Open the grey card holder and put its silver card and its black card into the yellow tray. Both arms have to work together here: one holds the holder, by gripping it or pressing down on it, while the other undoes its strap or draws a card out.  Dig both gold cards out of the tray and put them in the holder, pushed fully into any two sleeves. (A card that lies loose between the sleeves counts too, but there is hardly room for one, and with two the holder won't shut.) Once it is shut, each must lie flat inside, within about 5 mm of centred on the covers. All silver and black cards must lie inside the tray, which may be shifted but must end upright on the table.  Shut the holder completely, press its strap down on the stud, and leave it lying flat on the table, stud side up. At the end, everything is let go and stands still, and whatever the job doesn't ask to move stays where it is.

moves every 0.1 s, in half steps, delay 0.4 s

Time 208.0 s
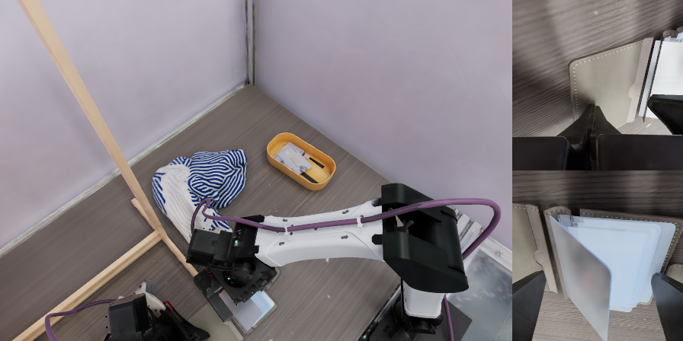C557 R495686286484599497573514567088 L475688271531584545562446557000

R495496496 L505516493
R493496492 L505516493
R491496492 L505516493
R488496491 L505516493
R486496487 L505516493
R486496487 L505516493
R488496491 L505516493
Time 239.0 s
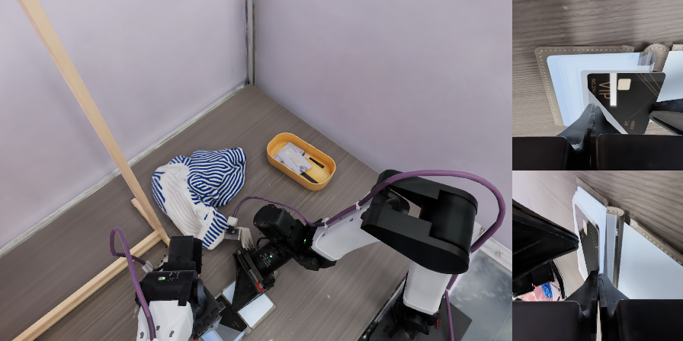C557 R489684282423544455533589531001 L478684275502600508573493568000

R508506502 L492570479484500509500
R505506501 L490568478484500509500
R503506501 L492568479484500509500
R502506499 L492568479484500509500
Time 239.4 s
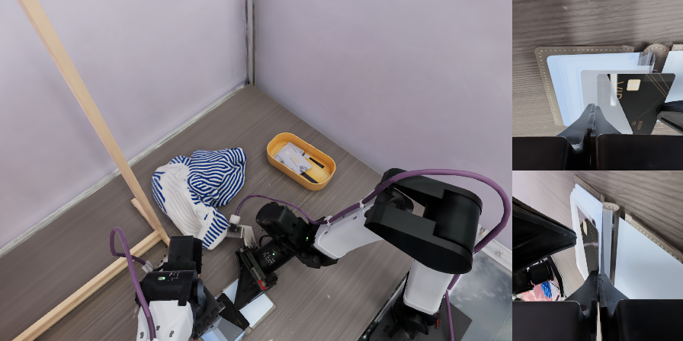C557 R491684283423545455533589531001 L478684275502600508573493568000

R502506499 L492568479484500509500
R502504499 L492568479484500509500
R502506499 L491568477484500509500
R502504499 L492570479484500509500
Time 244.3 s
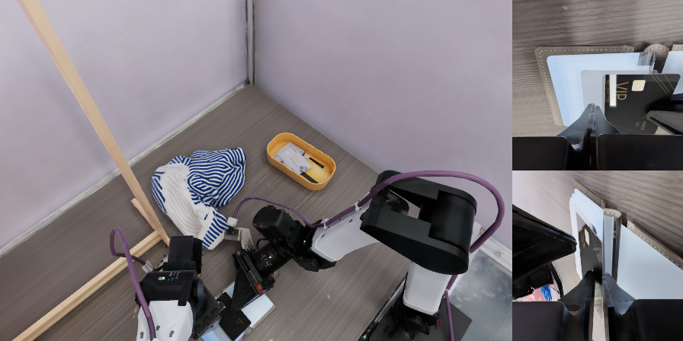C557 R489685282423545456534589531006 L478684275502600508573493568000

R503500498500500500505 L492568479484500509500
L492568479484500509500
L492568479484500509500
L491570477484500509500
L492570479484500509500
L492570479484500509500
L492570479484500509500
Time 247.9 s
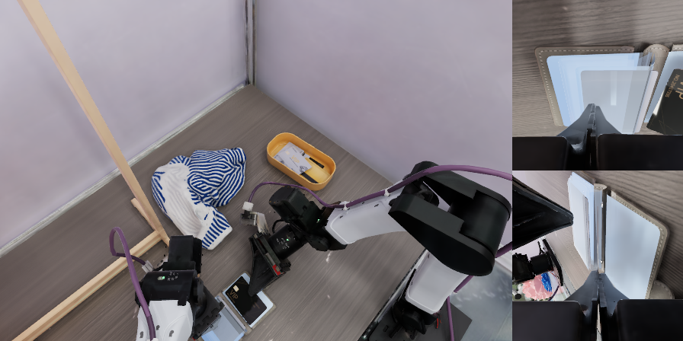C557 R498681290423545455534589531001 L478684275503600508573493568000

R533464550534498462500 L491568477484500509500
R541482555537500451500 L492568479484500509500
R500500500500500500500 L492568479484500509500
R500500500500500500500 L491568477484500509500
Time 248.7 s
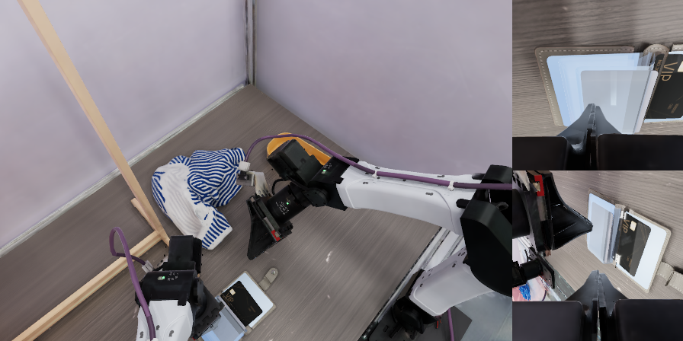C557 R498663302426556464538580547000 L478684275503600508573493568000

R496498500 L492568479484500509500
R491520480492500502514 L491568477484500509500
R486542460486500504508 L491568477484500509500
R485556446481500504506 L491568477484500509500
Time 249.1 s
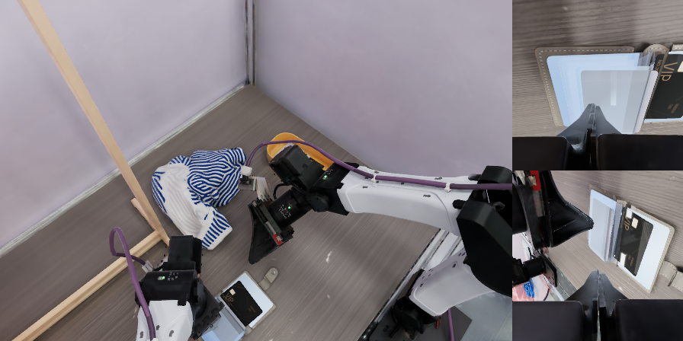C557 R498664302425555463537581546000 L478684275503600508573493568000

R488576431475500501500 L492568479484500509500
R484572436474502503500 L492570479484500509500
R481564444478504506505 L492568479484500509500
R481544460483504507505 L491568477484500509500
R478532469490502506500 L491568477484500509500
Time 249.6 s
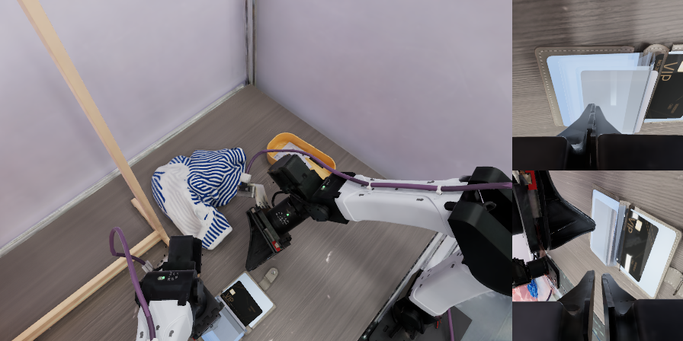C557 R497668297424552461535583542007 L478684275503600508573493568000

R479526475494502506500 L492568479484500509500
R482530473 L492568479484500509500
R492530474 L492568479484500509500
R494530478 L491568477484500509500
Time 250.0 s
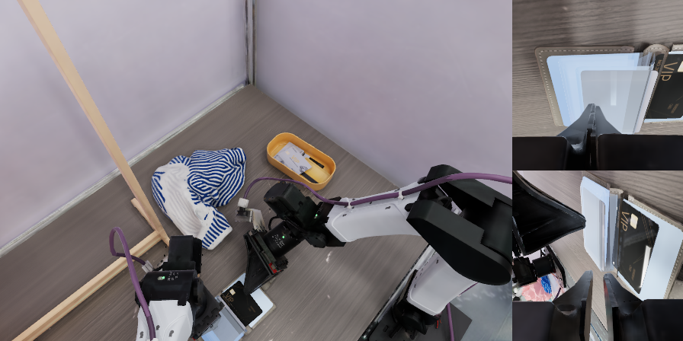C557 R495677289424547456535588533011 L478684275503600508573493568000

R494530482 L492568479484500509500
R495534484 L492568479484500509500
R497538483499504494500 L492568479484500509500
R500538484499506494500 L491568477484500509500
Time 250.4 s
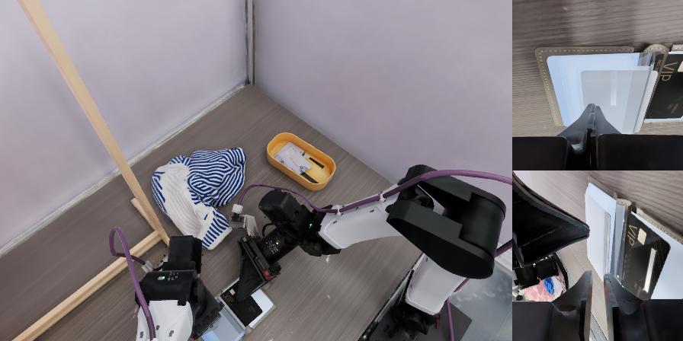C557 R492679287423544455532589532011 L478684275503600508573493568000

R499536487500506493500 L491568477484500509500
R503532489500506493500 L491568477484500509500
R502526492501506495500 L492568479484500509500
R506524494501506495500 L492568479484500509500
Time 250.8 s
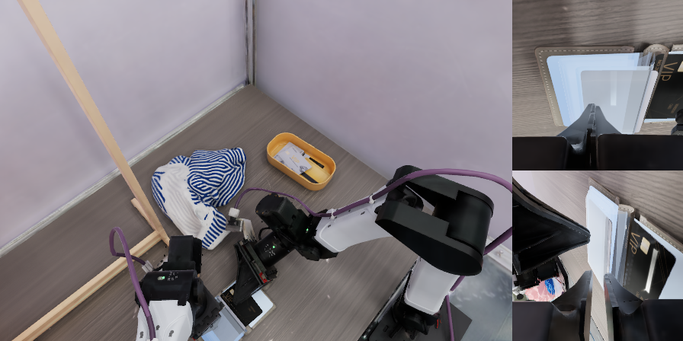C557 R490681285422543454531590531011 L478684275503600508573493568000

R508524493500504493500 L492568479484500509500
R509526492500504493500 L492568479484500509500
R509526492499504491500 L491568477484500509500
R509524492500504493500 L492568479484500509500
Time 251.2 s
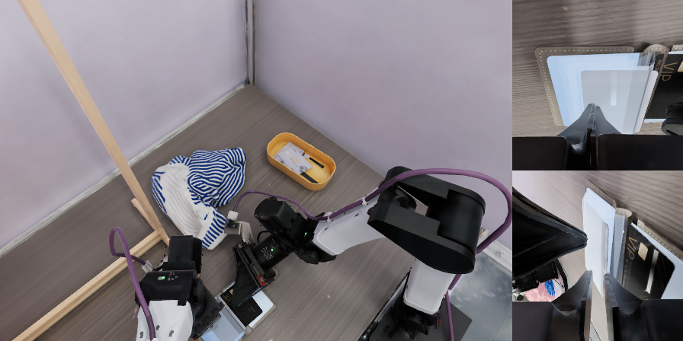C557 R489682285422543454531590531011 L478684275503600508573493568000

R505514497 L491568477484500509500
R500504500 L492568479484500509500
R497498502 L491568477484500509500
L491568477484500509500
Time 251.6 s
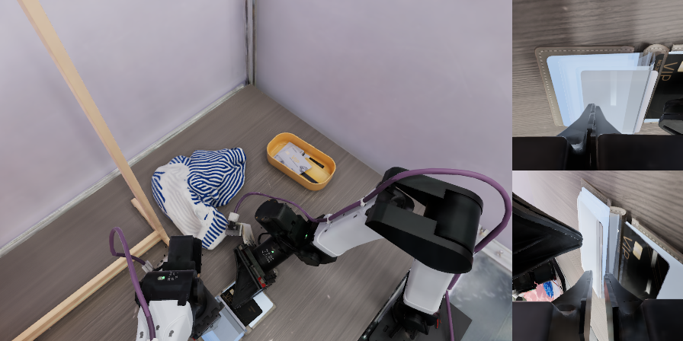C557 R491684284423544455533589530011 L478684275503600508573493568000

L491568477484500509500
L492568479484500509500
L492568479484500509500
R495498496 L492568479484500509500
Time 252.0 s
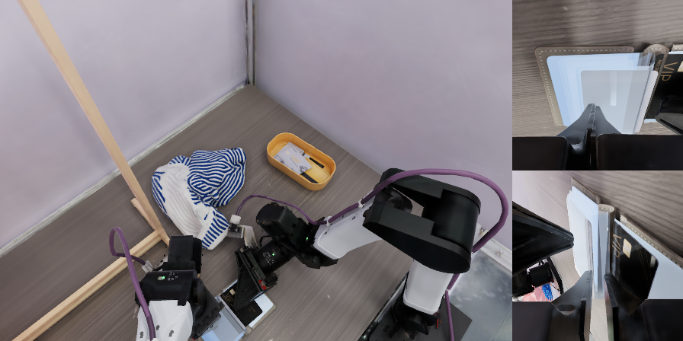C557 R491685284423545456534589531011 L478684275503600508573493568000

R491500492 L492568479484500509500
R491500492 L491568477484500509500
R489500493 L491568477484500509500
R487500498 L491568477484500509500
R486500496 L492568479484500509500
R486500496 L492568479484500509500
R486498499 L492568479484500509500
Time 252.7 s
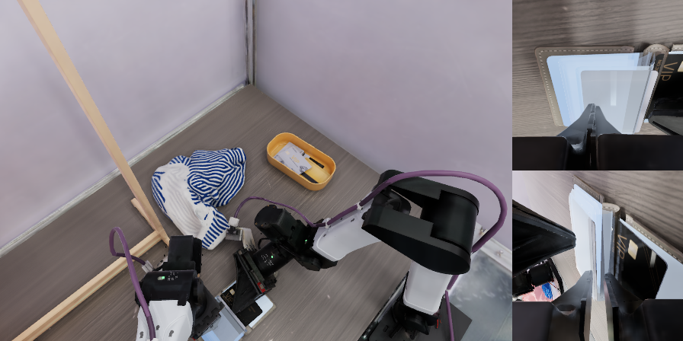C557 R490685282423545455534589531011 L478684275503600508573493568000

R489496504 L491568477484500509500
R490496506 L491568477484500509500
R490496506 L491568477484500509500
R490496506 L492568479484500509500
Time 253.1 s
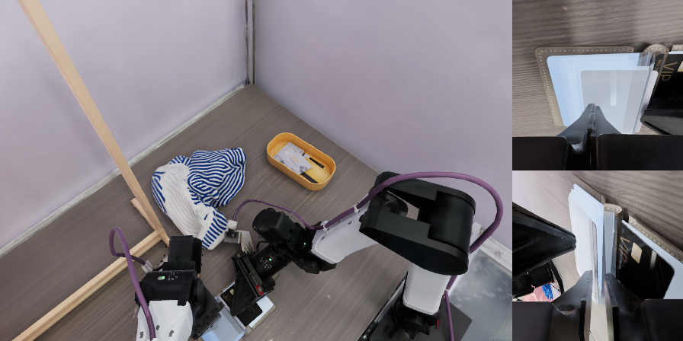C557 R489685280423546455535589531011 L478684275503600508573493568000

R491496505 L492570479484500509500
R491494505 L492568479484500509500
R493494504 L491568477484500509500
R495496503 L491568477484500509500
R495496503 L491570477484500509500
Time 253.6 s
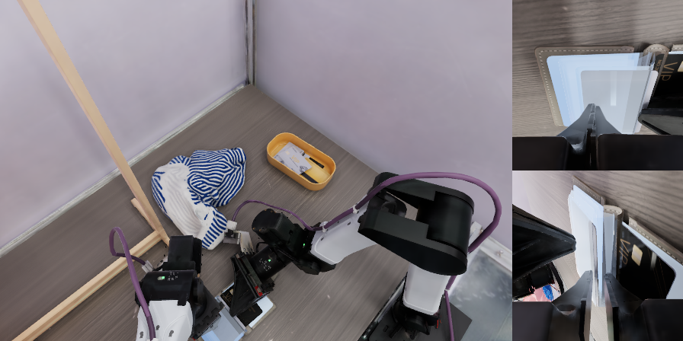C557 R489686281423546455535589530011 L478684275503600508573493568000

L492568479484500509500
L492570479484500509500
R504502500 L491568477484500509500
R504502500 L492568479484500509500
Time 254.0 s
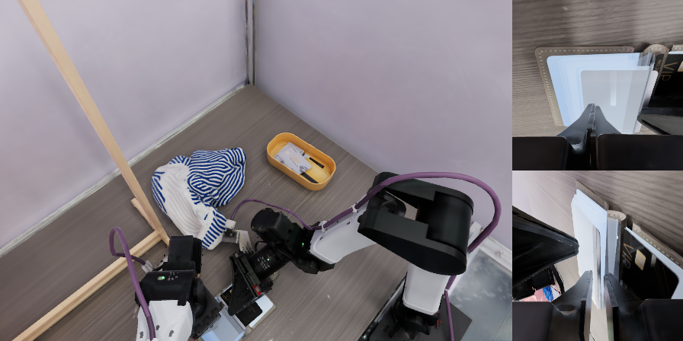C557 R488685281423545456534589531011 L478684275503600508573493568000

R504502500 L492568479484500509500
R504502500 L492568479484500509500
R504502500 L491568477484500509500
R504502500 L491568477484500509500
L491568477484500509500
R503502498 L491568477484500509500
R503502498 L492568479484500509500
R503502498 L492568479484500509500
L492568479484500509500
L491568477484500509500
R503502498 L491568477484500509500
R503502498499498498495 L492568479484500509500
R503502498499498498495 L492568479484500509500
R503502498499498498494 L492568479484500509500
L491568477484500509500
L492568479484500509500
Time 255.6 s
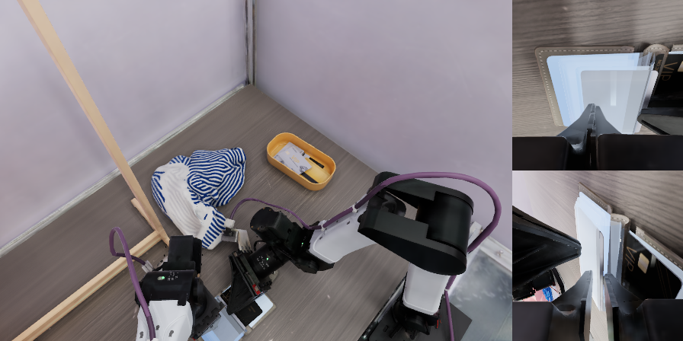C557 R487685281422545456534589531010 L478684275503600508573493568000

L492568479484500509500
R501498497498498501504 L491568477484500509500
L491570477484500509500
L491568477484500509500
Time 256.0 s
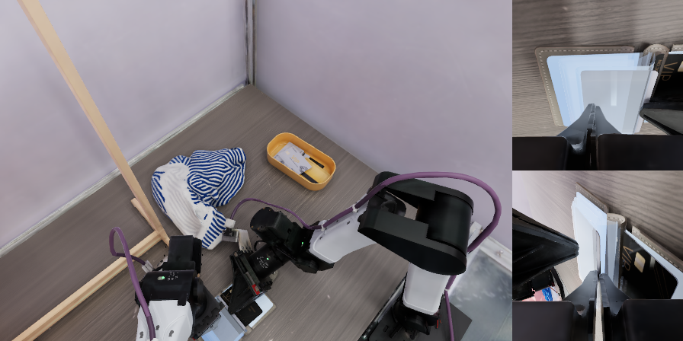C557 R488685281423546456535589531003 L478684275503600508573493568000

L492568479484500509500
L492568479484500509500
L492568479484500509500
L491568477484500509500
L491568477484500509500
L491568477484500509500
L492570479484500509500
L492568479484500509500
R504498500 L492568479484500509500
R507498505 L491568477484500509500
R511498507 L492568479484500509500
R517498509 L491568477484500509500
R519498512 L492568479484500509500
R522498515 L491570477485500511500
R524500518 L491570477485500511500
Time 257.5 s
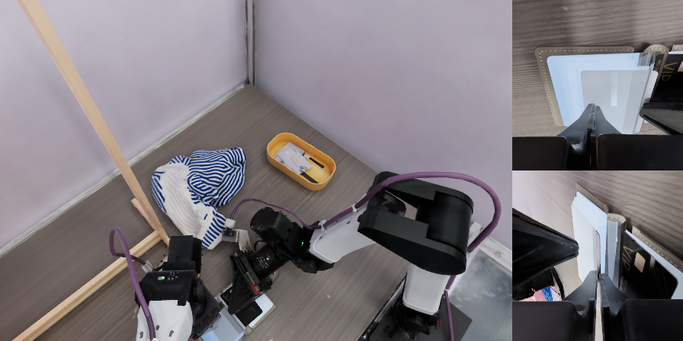C557 R488685281423545456534589531003 L478684275503600508573493568000

R522498518500502500504 L490570478485500511500
R513498515 L489570476485500511500
R508500509504504500500 L489568476485500511500
R506500506504506500500 L490568478485500511500
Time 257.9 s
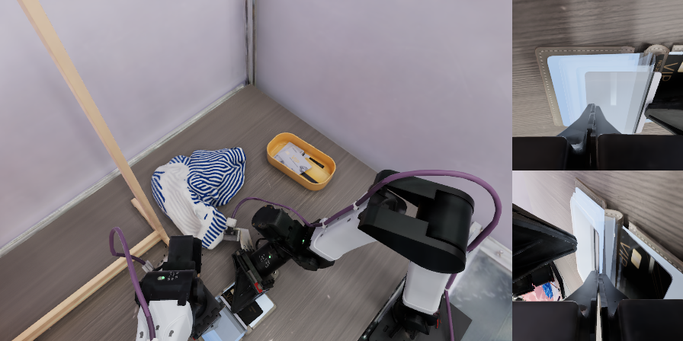C557 R490685282423545454534589531001 L479684275503600508573492568000

R504500507504506500500 L489568476485500511500
R504500507504506500500 L489568476485500511500
R504500507503506498500 L489568476485500511500
R503500505503504498500 L489570476485500511500
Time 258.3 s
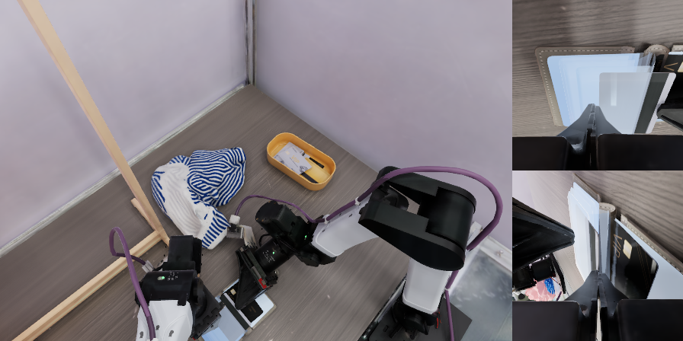C557 R491685284423544453533590530001 L479684275503600508573492568000

R503500505 L490568478485500511500
L490570478485500511500
L490570478485500511500
L489568476485500511500
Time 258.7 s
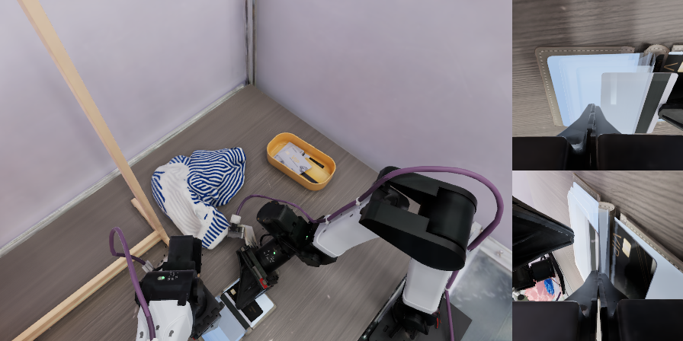C557 R492685284423544454533590530001 L479684275503600508573492568000

L490568478485500511500
L489568476485500511500
R498500501502502499514 L490568478485500511500
R498500501502502499512 L490568478485500511500
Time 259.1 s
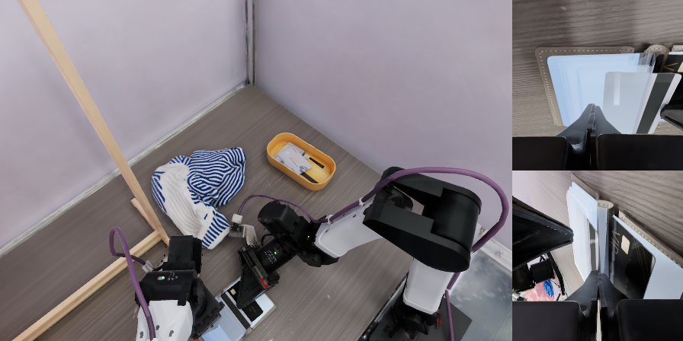C557 R492685284423544454534589530001 L479684275503600508573492568000

R498500501503502501510 L490570478485500511500
R495498503 L490568478485500511500
R493500504 L489568476485500511500
R493498504 L489568476485500511500
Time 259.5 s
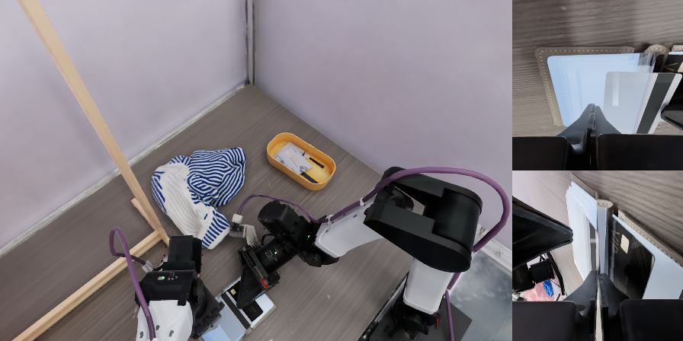C557 R492685284423545454534589530008 L479684275503600508573492568000

R489498502 L489568476485500511500
R486498496 L490568478485500511500
R486498496 L490568478485500511500
R485498490 L490568478485500511500
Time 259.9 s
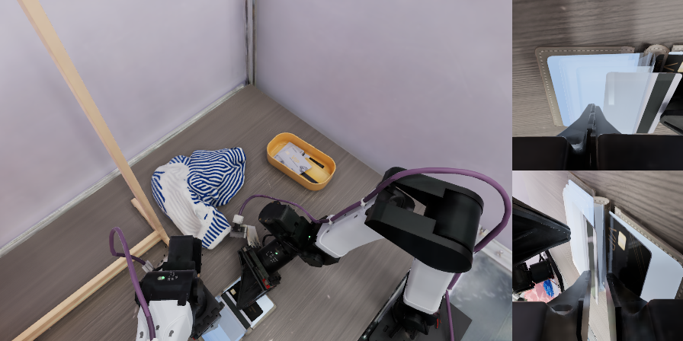C557 R492685284423546455535589530013 L479684275503600508573492568000

R482500485 L489570476485500511500
R483500487 L489568476485500511500
R488502491 L490568478485500511500
R491502496 L489570476485500511500
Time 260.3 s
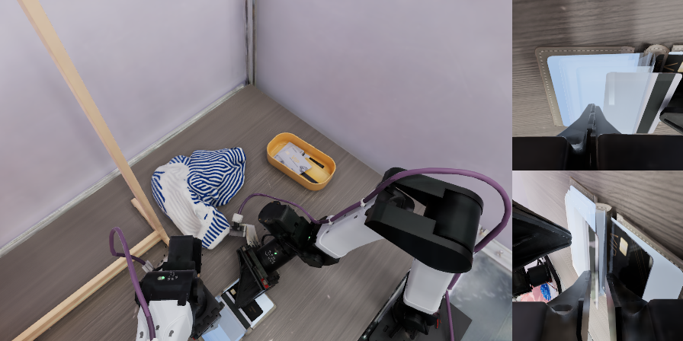C557 R491685284422545457534589532013 L479684275503600508573492568000

R493504500 L490568478485500511500
R495504499 L489568476485500511500
R494504497 L491570477485500511500
R494504497 L490568478485500511500
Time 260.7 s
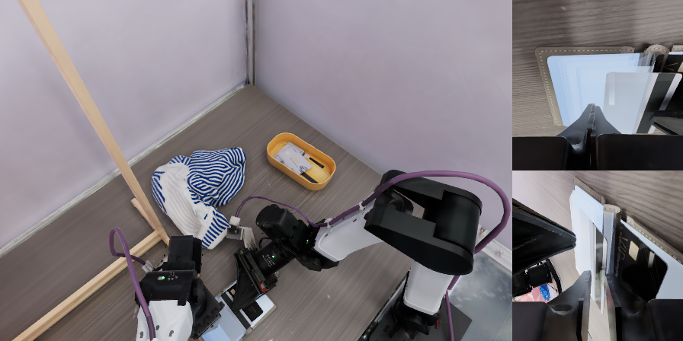C557 R490685283422545456533589532013 L479684275503600508573492568000

R495504499 L489568476485500511500
R497504499 L489568476485500511500
R497500502 L489570476485500511500
R495496503 L490568478485500511500
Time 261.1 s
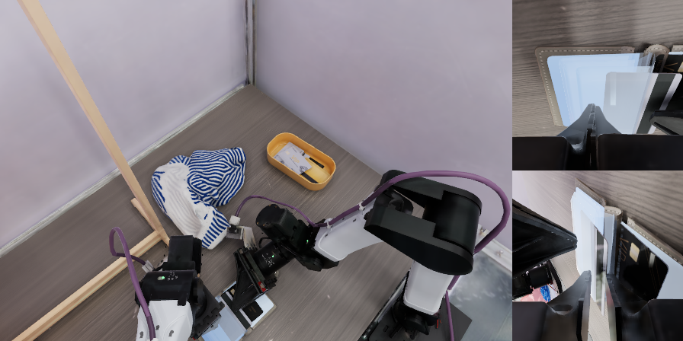C557 R490685283422545457534589531013 L479684275503600508573492568000

R495496503 L489570476485500511500
R497498502 L490568478485500511500
L490568478485500511500
L490568478485500511500
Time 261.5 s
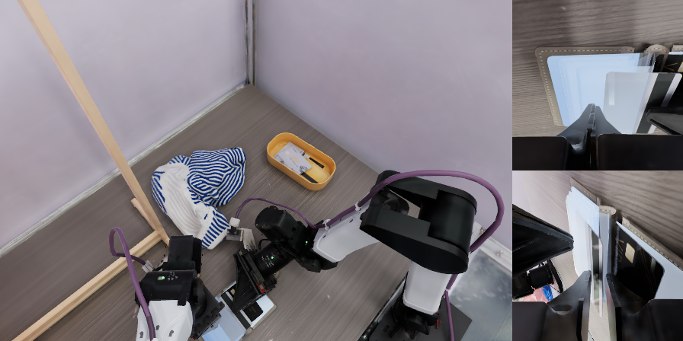C557 R490685282422545456535589530013 L479684275503600508573492568000

R502500499499498498495 L489568476485500511500
R502500499499498498495 L489568476485500511500
R502500499500498500494 L489568476485500511500
R501496497498498501495 L491570477485500511500
R501496497499498503495 L491568477485500511500
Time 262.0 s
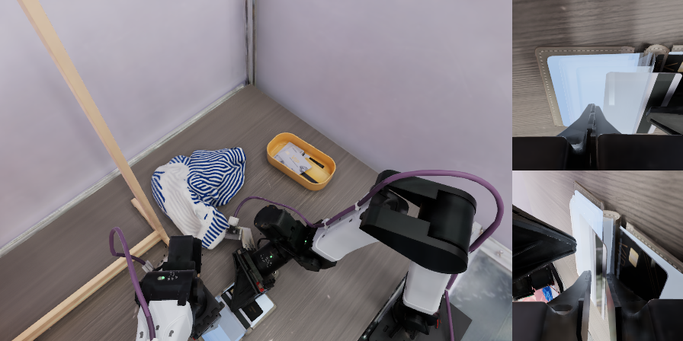C557 R489685283422545456534589531012 L479684275503600508573492568000

L490570478485500511500
L489568476485500511500
L489568476485500511500
R502498499498498501505 L489568476485500511500
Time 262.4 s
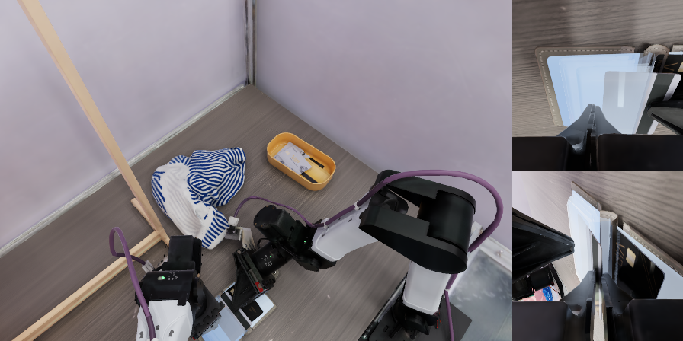C557 R489685283422545456535589530005 L479684275503600508573492568000

L489568476485500511500
L490568478485500511500
L490570478485500511500
L490568478485500511500
L489568476485500511500
L489568476485500511500
R501498497 L490568478485500511500
R501498497 L490568478485500511500
L490568478485500511500
L489570476485500511500
L489568476485500511500
L490568478485500511500
L490570478485500511500
R510498506 L490568478485500511500
R518498515 L490568478485500511500
R528498521 L490568478485500511500
R533496525 L490568478485500511500
R535498528 L489570476485500511500
R533500529505504497500 L489570476485500511500
R527502526508506498500 L489570476485500511500
R524500525509506495505 L489570476485500511500
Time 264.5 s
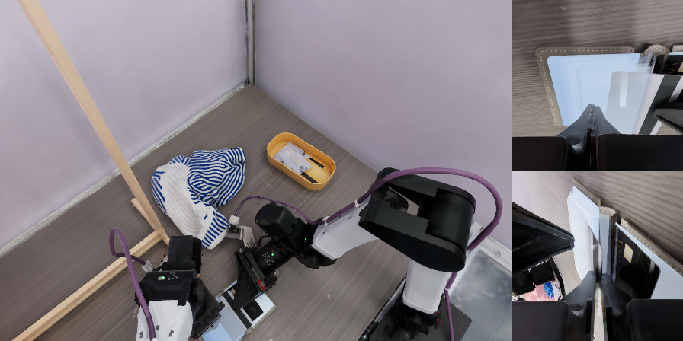C557 R491685284423543453533590529005 L479684275503600508573492568000

R523502524508508493500 L489570476485500511500
R523498524507508492505 L489568476485500511500
R520494523507508492500 L491568477485500511500
R517496518507508492500 L491568477485500511500
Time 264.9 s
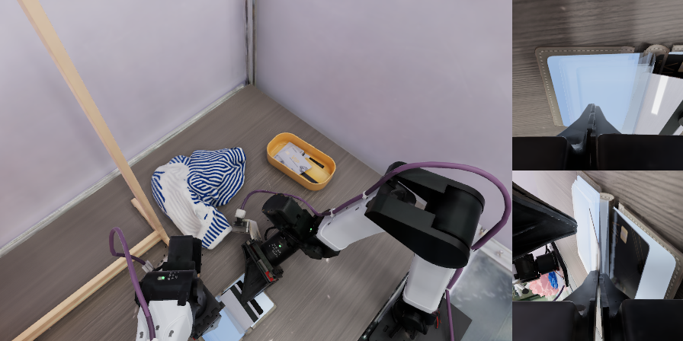C557 R494683286423541451530591528002 L479684275503600508573492568000

R511500515507508492500 L491568477485500511500
R505504513507508492500 L489568476485500511500
R503506512505508493500 L489570476485500511500
R501506513506508494500 L489568476485500511500
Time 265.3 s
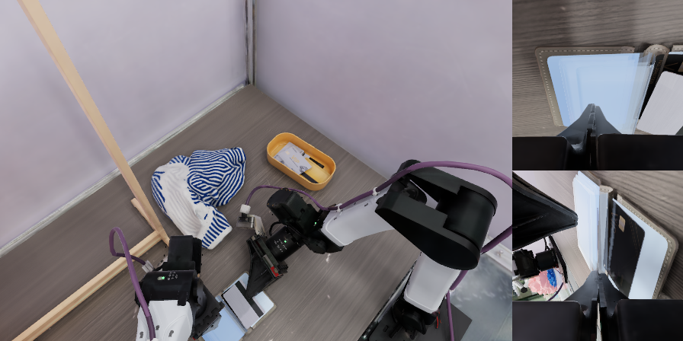C557 R497681288423541451530591529001 L479684275503600508573492568000

R501504513506510494500 L489568476485500511500
R501506513506508494500 L489568476485500511500
R501506513506508494500 L489570476485500511500
R501510509504506495500 L489568476485500511500
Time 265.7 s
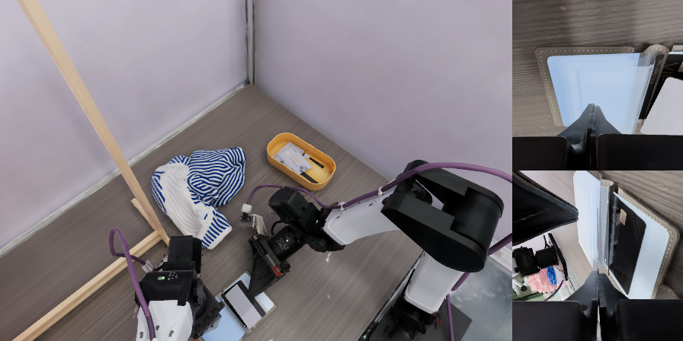C557 R498681288423542451531591529001 L479684275503600508573492568000

R501510506502504496500 L490568475485500511500
R499506503 L489568476485500511500
R500504500 L489570476485500511500
L489568476485500511500
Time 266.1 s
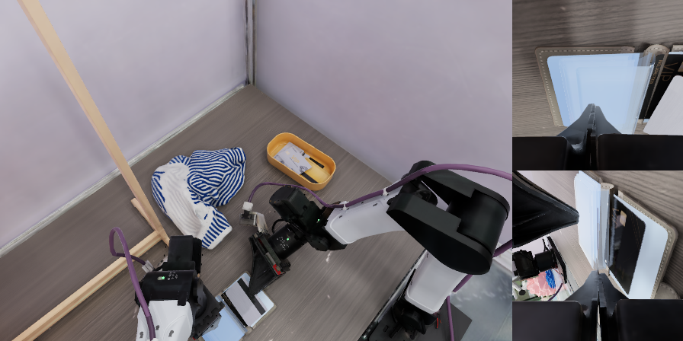C557 R498681290423543453532590530000 L479684275503600508573492568000

L490570475485500511500
L490570475485500511500
R507478505500500500490 L491548480485500511500
R515452510 L493530483485500511500
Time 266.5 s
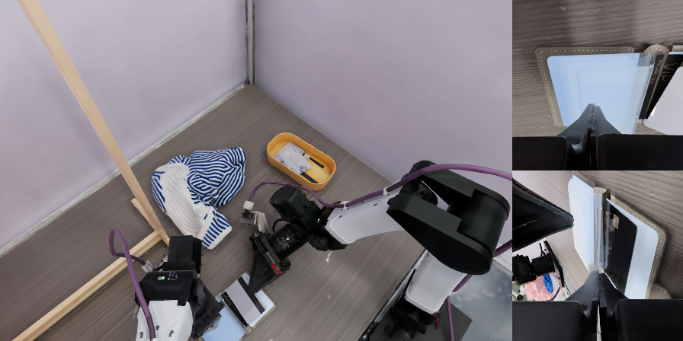C557 R498681290423545455534589531000 L479684275503600508573492568000

R519436526508500493500 L493510488485500511500
R518426538516498488500 L494490490485500511500
R518436547526496478500 L494472494485500511500
R529458550530496464500 L495452496490500510500
R541474548534496455500 L499456491491500508500
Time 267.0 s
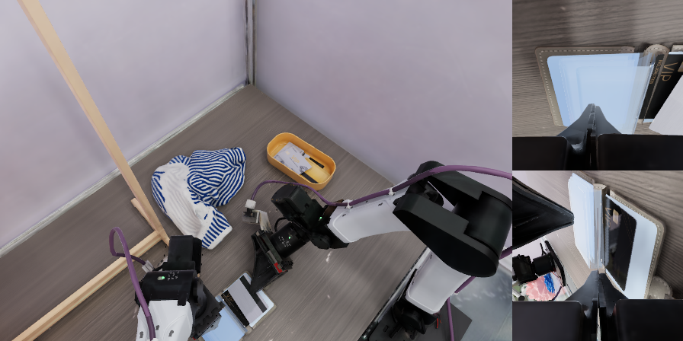C557 R499679291423546456535589530000 L479684275503600508573493568000

R548480551537498451500 L503468482490500506500
R550480554538498450500 L506486474489500504500
R551476556539498452500 L507492475489500504500
R550478566541498451500 L505492481503500494500
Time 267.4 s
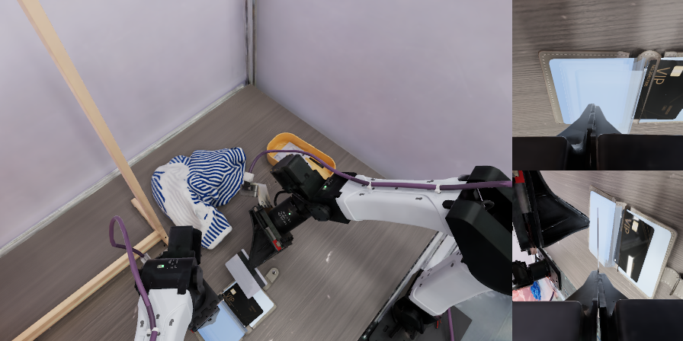C557 R498666302426557465540580545000 L477680278500600507573495568000

R551486572541498451500 L503492482518500483500
R552502583538500450500 L503490482529500474500
R555516588536500449500 L502474496542500469500
R549522569526500457500 L499460522545502474500
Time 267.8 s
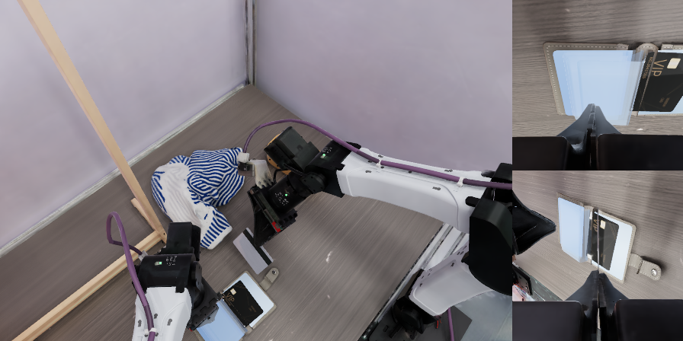C557 R501660311436573477551563559000 L477679277500600505573497569000

R545518571528500461500 L501460530547504473500
R541512575529498462500 L508470526546506471500
R533508569526498469500 L510478513538506474500
R534508579529500467500 L505474513541506472500
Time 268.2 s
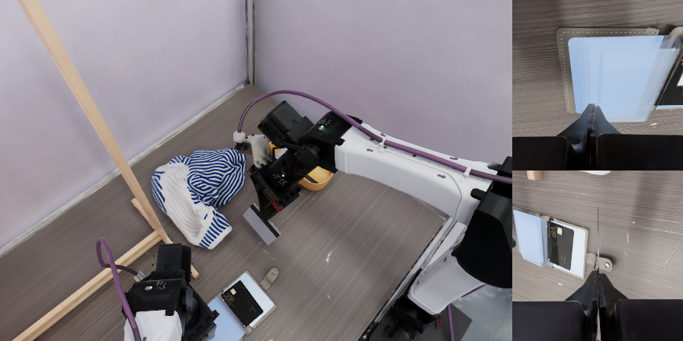C557 R505657323450586494561540569000 L477682270509599509570487570000

R538510582530500464500 L505466520547506470500
R534508571526500469500 L507466519543506475500
R533506580529500467500 L507464517545506474500
R536506583531500466500 L508462521548506472500
